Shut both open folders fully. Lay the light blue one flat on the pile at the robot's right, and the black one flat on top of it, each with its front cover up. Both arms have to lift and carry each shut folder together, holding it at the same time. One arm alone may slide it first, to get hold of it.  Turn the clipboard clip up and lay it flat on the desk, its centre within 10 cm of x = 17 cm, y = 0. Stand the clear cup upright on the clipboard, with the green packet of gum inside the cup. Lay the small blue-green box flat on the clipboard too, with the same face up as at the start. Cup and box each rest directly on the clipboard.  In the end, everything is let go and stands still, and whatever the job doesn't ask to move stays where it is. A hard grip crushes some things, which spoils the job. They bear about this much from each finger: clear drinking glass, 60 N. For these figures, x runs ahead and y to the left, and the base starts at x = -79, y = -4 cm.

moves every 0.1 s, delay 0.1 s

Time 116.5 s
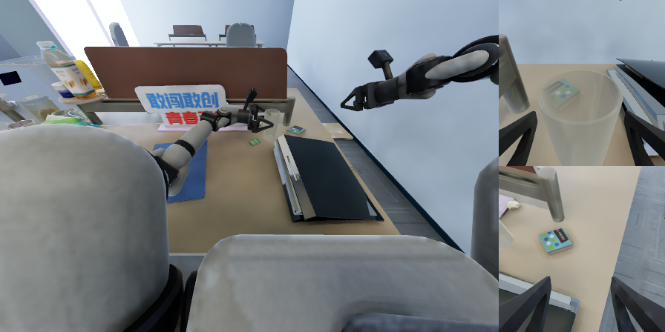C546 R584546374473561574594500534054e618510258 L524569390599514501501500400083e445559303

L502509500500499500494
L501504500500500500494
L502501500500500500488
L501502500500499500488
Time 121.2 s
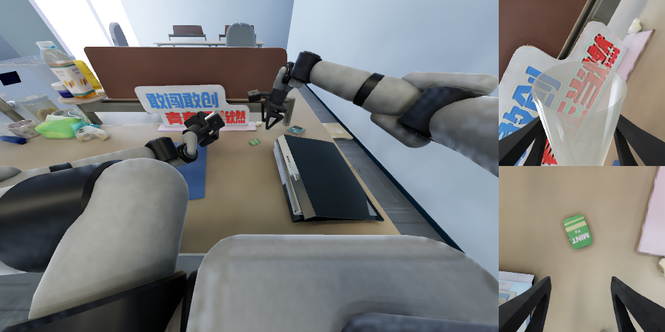C546 R516571383470596499480495598054e577522306 L464565378532512594548583473059e407536263

R489505501499494497500e483492503 L490504498504496503500
R488502499500494498500 L491505498502496503500
R489501500499495499500 L492503499503496503500
R492504500498496498500 L493504498502497503500
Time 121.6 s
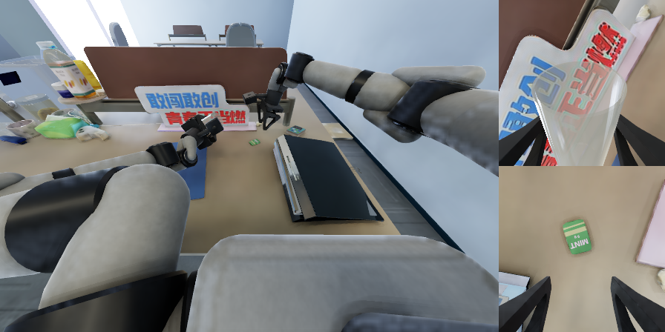C546 R513573384474596496473497596054e572520307 L461565378527509596546586479059e407539262

R492504500499496498500 L493510497501497502500
R492504499499496498500e487494501 L494506498501497502500
R495503499e491493500 L497502499
hold
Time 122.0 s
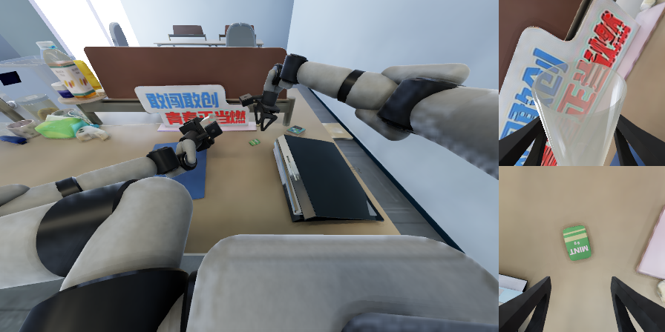C546 R511574384477597493469500595054e568520308 L459568377523508597545588482059e406543260

R498500499 L499498501
R498500499 L499497501
R498500499 L499497501
hold
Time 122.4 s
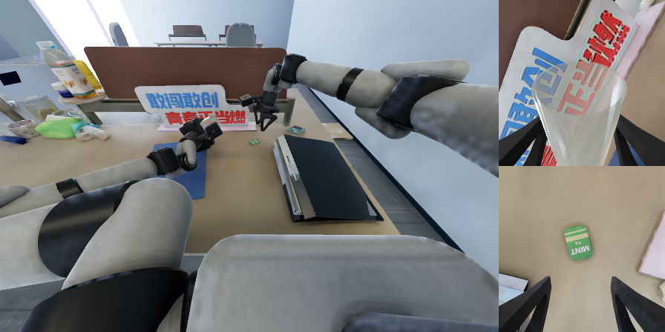C546 R511574384478597492469500595054e567519308 L458568377523508597544588483059e406544260

hold
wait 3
R498515499
R496527499
R497532498
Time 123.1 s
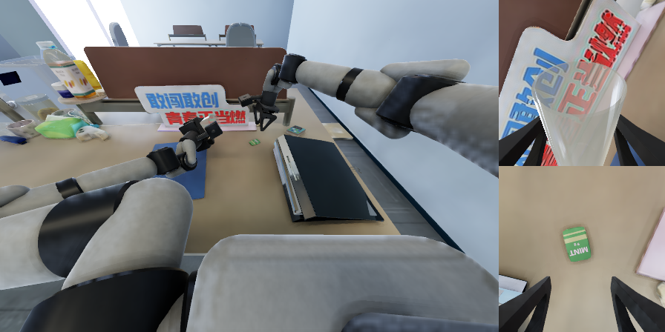C546 R509577384477597493469499595054e567520309 L458568377523507597544588483059e406544260

R498531497
R500516500
R500513500
R500513500
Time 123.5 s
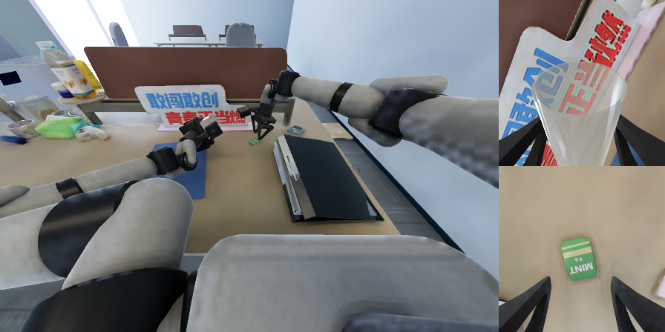C546 R508584383477597491468501595054e567524309 L458568377523507597544588483059e406544260

R500514500e498501500
R500514499500501500500e497501500
R500509500
R501506502
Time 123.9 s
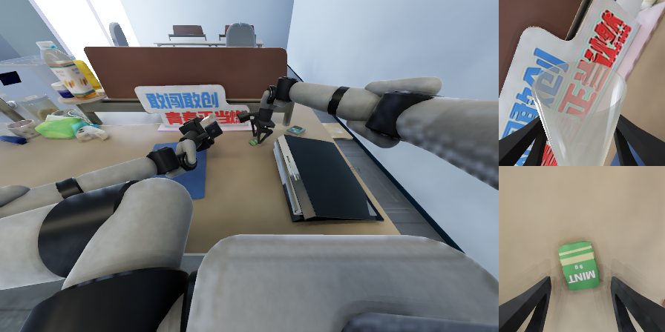C546 R508589382477597492468501595054e566524309 L458567377523507597544588483059e406544260

R501508501
R500510501
R500510500
R501508500500500499495
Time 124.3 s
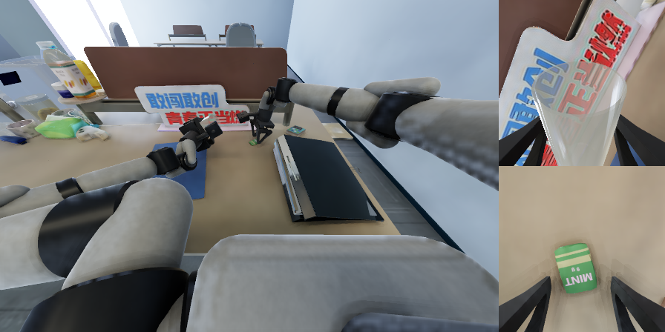C546 R507590383476597493469500595054e566525309 L458567377523507597544588483059e406544260

R502506500500500499495
R502504501500500500490
R502504501500501500490
R503504501500501499490
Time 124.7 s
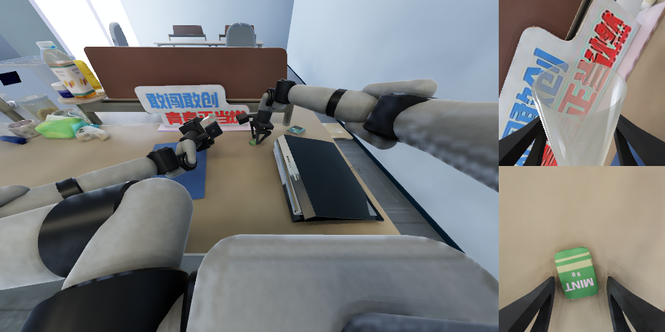C546 R507591383476597492468500595044e566525310 L458567377523507597544588483059e406544260

R503503501500501499495
R502503501
R502503500
R501502500
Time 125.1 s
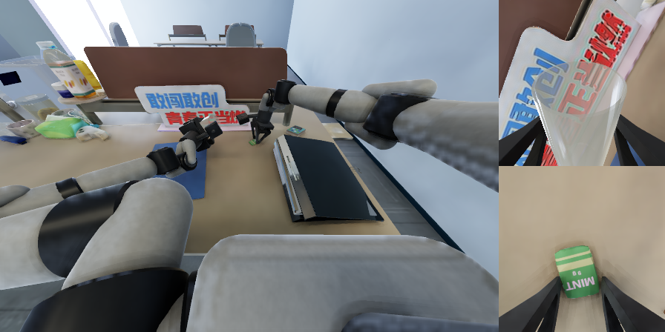C546 R507591383477597492468500595037e566525310 L458567377523507597544588483059e406544260

hold
R501501500500500500495
R501501500500500500495
R500501500500500500490
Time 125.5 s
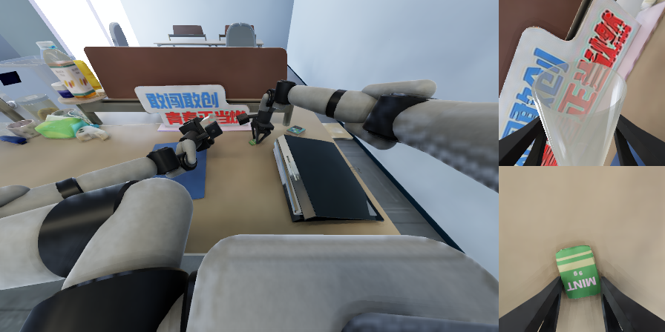C546 R507591383477597492469500595035e566525310 L458567377523507597544588483059e406544260

R500501500500500500495
R500501500500500500495
R500501500500500500495
R500501500500500500505
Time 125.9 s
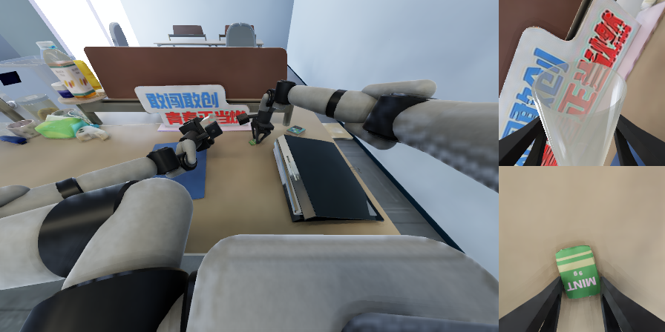C546 R507591383477597492469500595034e566525309 L458567377523507597544588483059e406544260

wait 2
R501486499500502500500
R501471498499503500500
R502463498499503500500
R501465494498508501500 Le500511497
R502469490496514502500 Le500514496
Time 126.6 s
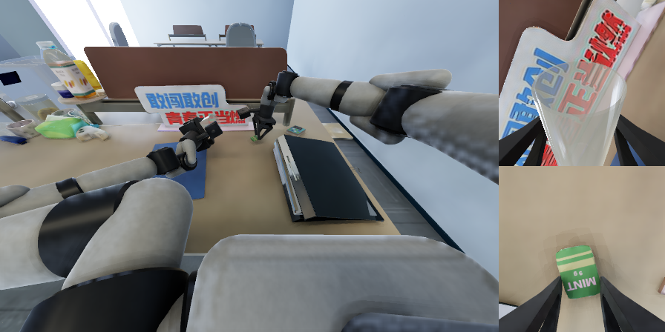C546 R509584382478597492474502597034e567521309 L458566377522506597544588484059e406544260

R505475488495516502500 L501507499
R506477489495517501500 L501508499
R504479489495516501500 L514500503
R503479489496515501500 L529498505e515554502
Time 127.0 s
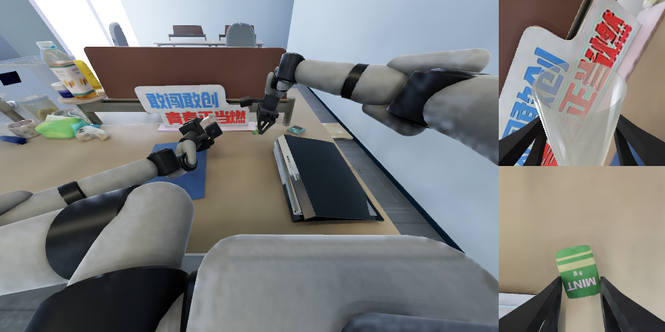C546 R511575377474596490497510599034e570516306 L459568377522507597543589484059e407548259

R501485493498509501500 L528497502e514548501
R502485494498510501500 L525495503501500497500
R503483491496513502500 L527497506
R501485493498509501500 L524497505
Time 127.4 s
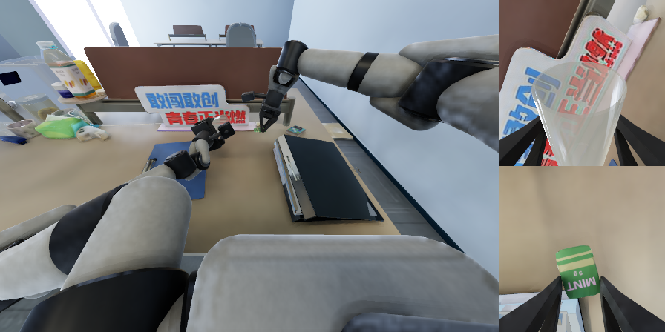C546 R512571373472595489514516598034e571512305 L470569378523508597543588483059e412562261

R501483495499509501500e500488495 L519492506
R501485493497511502500 L517496506e515519511
R502483494498510501500 L522500505e517521511
R502490497499505501500 L510498504
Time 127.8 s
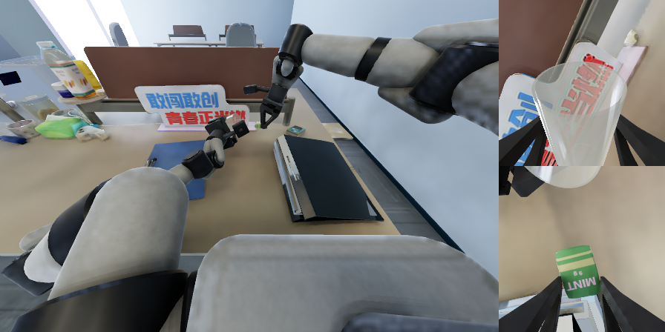C546 R513565370469595490528519594034e571509304 L481567379524507597544588483059e417568267

R496493498499503501500 L506498504
R494493499499503501500 L506499504
R492493499499503501500 L509501504
R493492500500503501500 L505500504
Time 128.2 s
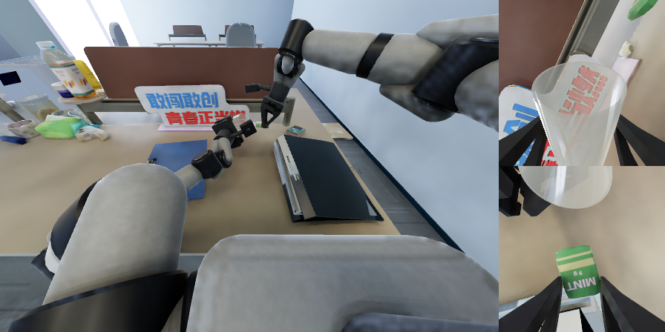C546 R514564369469594489534522592034e571508303 L486567379524506597544588483059e420571269

R494493501 L503500504
R494494500500502502500 L503501504
R494494500500502502500 L503501504
R495494500500502501500 L503501503
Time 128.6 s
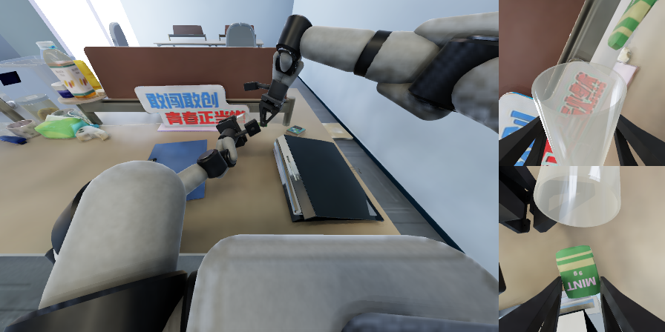C546 R512563369468594490537522590034e570508304 L489567380524506597544588484059e422572272

R495496500 L501501503e506510500
R496496500 L498501503e505509499
R497496500 L496502502
R497496500 L494503502
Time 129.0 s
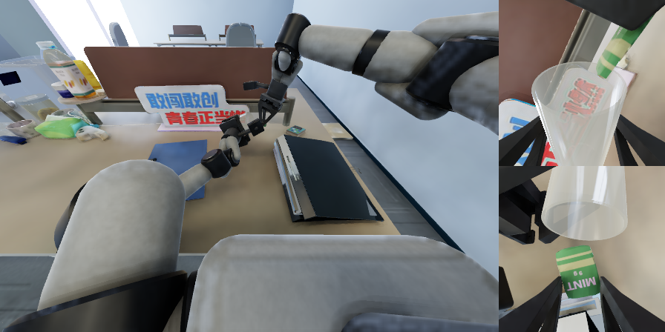C546 R512563369468594490538522590034e569508304 L492566380524506597544588484059e424574273

R497496500 L494502502
R498497500 L496502502
R499498500 L498502501
hold
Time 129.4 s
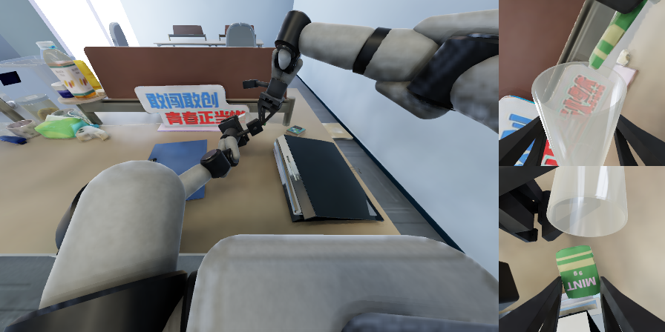C546 R511562369467594490538522590034e569507304 L491567381523506597544588484059e424574272

hold
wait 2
R493499505
R485497510
R479498510
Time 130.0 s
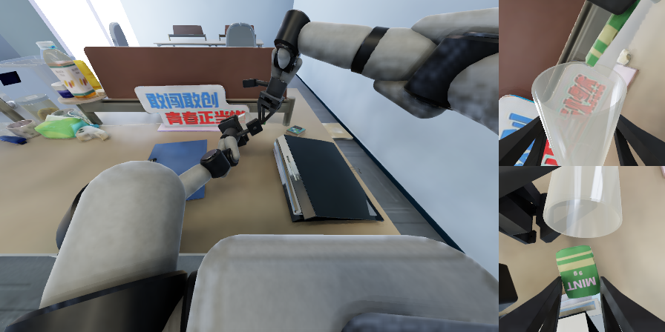C546 R510561371467594491539522589034e567507304 L490567381523506597544588484059e424575272

R477500507
R479502507
R481503508
R487501504500499500514
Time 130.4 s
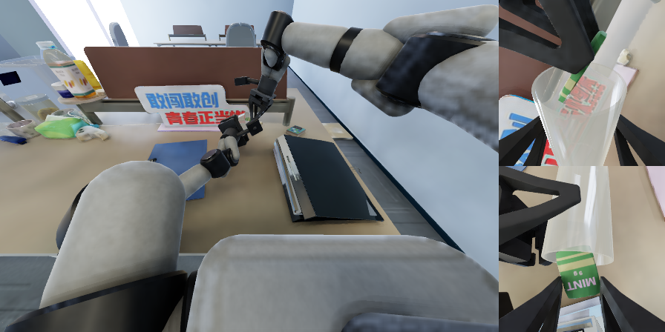C546 R503561375467594491539522589034e558507306 L490567381523506597544588484059e424575272

R493501500500499500509
R499500499500499500505
hold
hold
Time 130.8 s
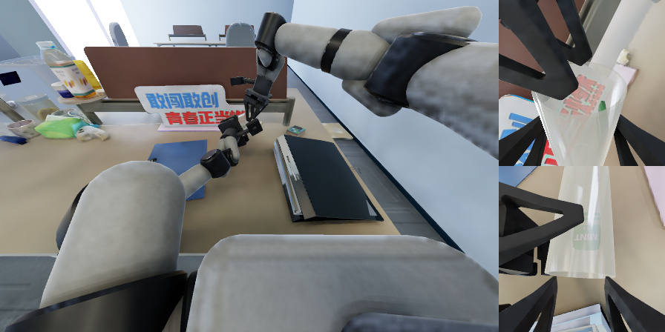C546 R500561376467594491539522589043e554508306 L490567381523507597544588484059e424575272

hold
hold
hold
R507500497
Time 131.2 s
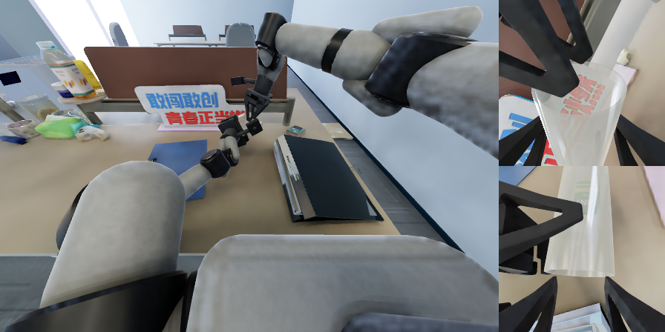C546 R501561376467594491539522589043e555508306 L490567381523507597544588484059e424575272

R513499494
R516498494
R512501497
R508501497e505495496
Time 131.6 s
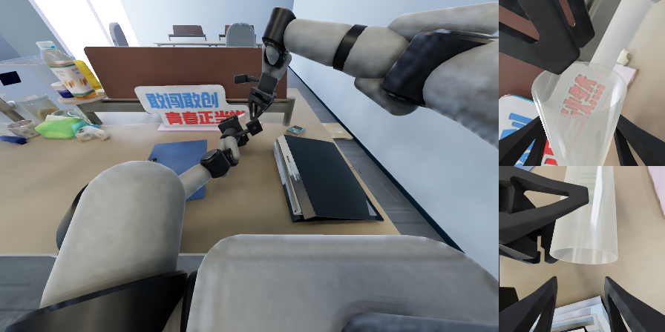C546 R504559374466594491537523590043e560507305 L490567381523507597544588484059e424575272

R506501495e505495496
R507499496
R509499498
R508500498
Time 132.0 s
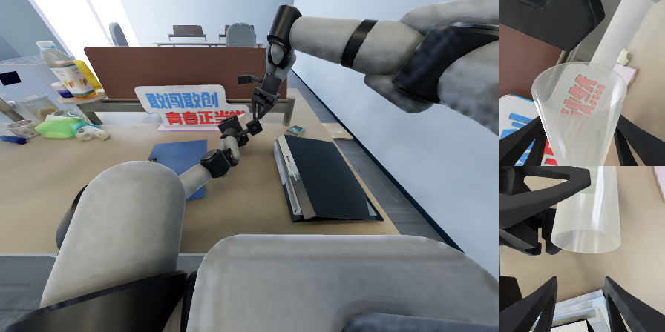C546 R507559372466594490538523590043e562505304 L490567381523507597544588484059e424575272

R507501497
R505501497
R503501499
R501502500
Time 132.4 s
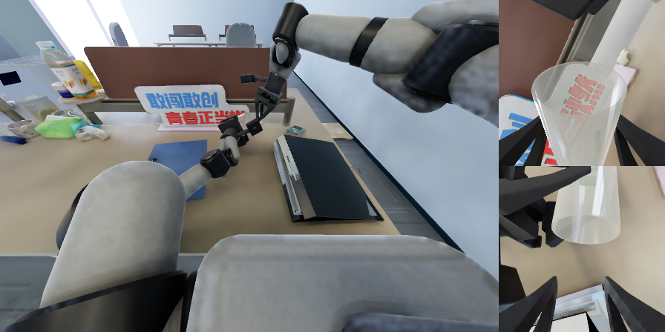C546 R509558371466594491538523590043e565505303 L490567381523507597544588484059e424575272

R500503499
R500503499
R500502499
R501502500
hold
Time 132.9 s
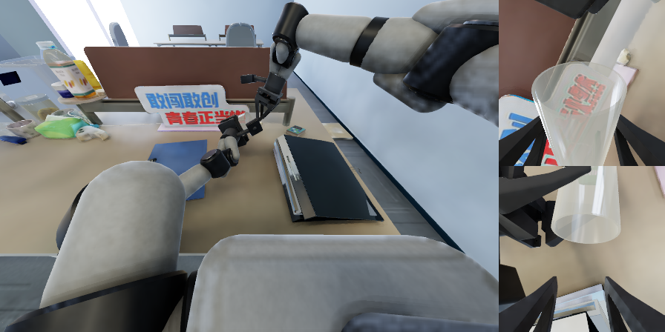C546 R509559371466594491538522590043e566505303 L490567381523507597544588484059e424575272

hold
R513505506503504502508 L491498497497502496500
R526509513507508504508 L482496495494505492500
R532511515506509505506 L483496493494506492500
R535512516506509505510 L484502491493507493500
R531511515507509506509 L483501490491508491500e481485482
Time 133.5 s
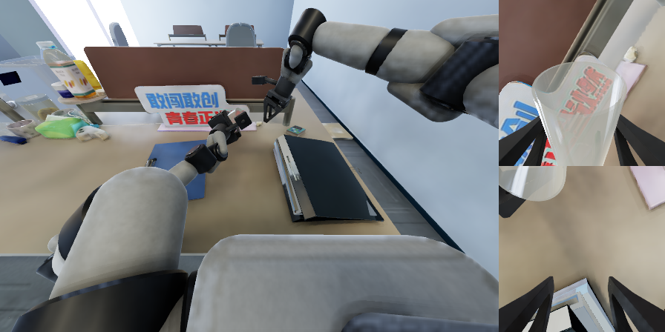C546 R518561376463593502545516588051e575509303 L483564381528510595552582476059e420573267

R527509513507508505505 L482500492493506493500e480479486
R530511514507508505509 L484500492493506493500
R530511516508508506509 L483500491492507491500
R528509515507507505506 L484502492492506492500
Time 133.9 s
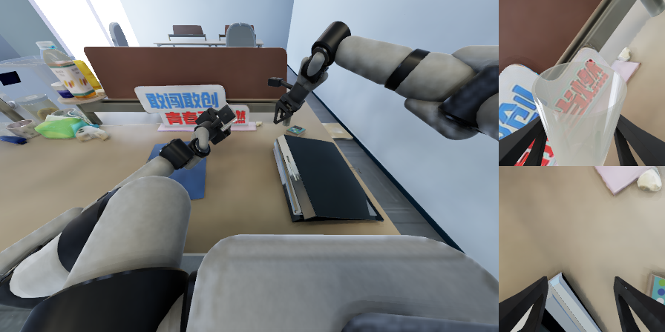C546 R529564381458589516554510583062e586516300 L475562378538514591560572464059e414568261

R530512514507508505510 L484506492492506492500e492493484
R529509515509508506509 L482506492492507491500e494495483
R529509514507508505506 L481506495493505493500
R532512514507508504510 L483507493492506492500
